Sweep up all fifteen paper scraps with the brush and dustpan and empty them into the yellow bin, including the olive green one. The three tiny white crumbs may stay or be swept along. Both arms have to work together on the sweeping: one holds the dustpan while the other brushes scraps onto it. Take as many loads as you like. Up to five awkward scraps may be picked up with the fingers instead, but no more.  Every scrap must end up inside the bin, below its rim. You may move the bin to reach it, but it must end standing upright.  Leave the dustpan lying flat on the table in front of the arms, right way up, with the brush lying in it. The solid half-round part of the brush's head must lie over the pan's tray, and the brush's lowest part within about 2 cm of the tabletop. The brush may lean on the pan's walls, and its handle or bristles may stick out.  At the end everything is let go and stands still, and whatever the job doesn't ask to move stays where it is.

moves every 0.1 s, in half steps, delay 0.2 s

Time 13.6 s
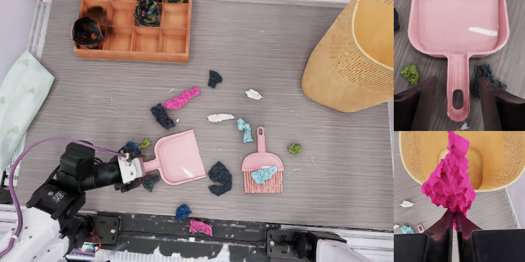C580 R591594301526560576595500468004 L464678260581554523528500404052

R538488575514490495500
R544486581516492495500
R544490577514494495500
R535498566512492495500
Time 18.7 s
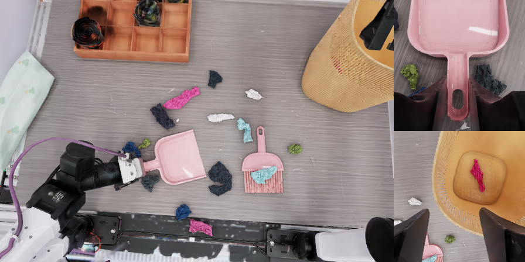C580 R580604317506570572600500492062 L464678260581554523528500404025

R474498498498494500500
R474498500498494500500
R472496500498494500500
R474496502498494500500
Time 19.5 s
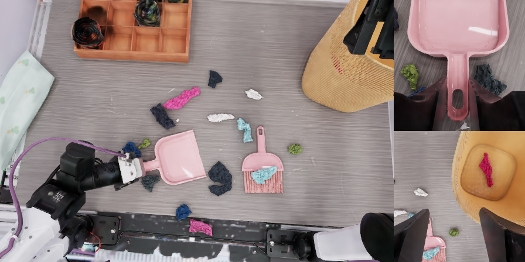C580 R574605316502573568600500497062 L464678260581554523528500404025

R494492502
R494492502
R494492502
R496496502
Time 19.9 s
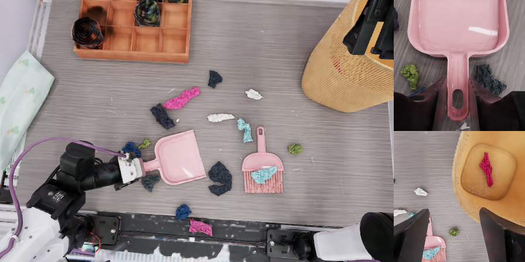C580 R574605316502572569600500498062 L464678260581554523528500404025

hold
hold
hold
hold
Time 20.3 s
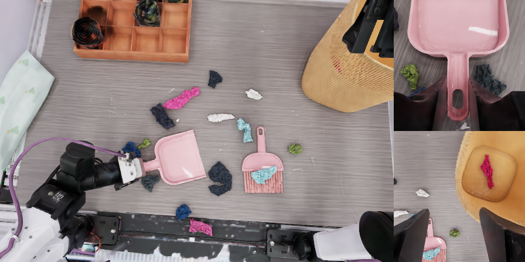C580 R573604317501572569600500498062 L464678260581554523528500404025

hold
R503518514
R502536526
R503554538
R503556542
R503532536508500499500
R505518536510500499500
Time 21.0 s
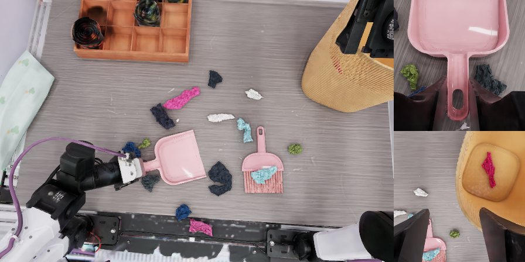C580 R573612319501575566600500498062 L464678260581554523528500404025

R504514532510500499500
R504514528510500499500
R503514520506500500500
R503516516
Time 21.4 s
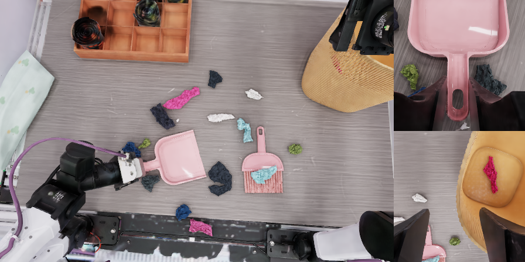C580 R573615324501573568600500498062 L464678260581554523528500404025

R503508516
R503514518
R503520518
R503524516
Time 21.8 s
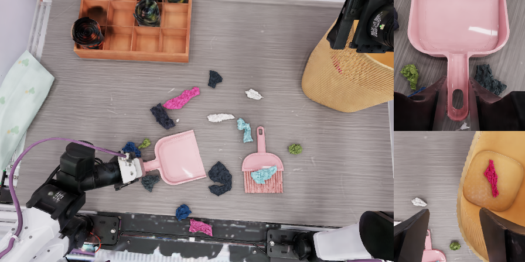C580 R573617325501573569600500498062 L464678260581554523528500404025

R505522514
R505518512
R505514510
R505512508502500500460
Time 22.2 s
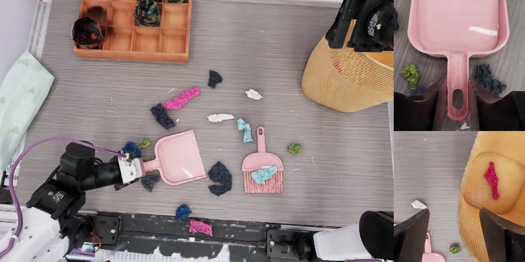C580 R573618326501572569600500498062 L464678260581554523528500404025

R505512508500500500460
R505514508500500500460
R504508504500500500476
R502510502500500500480
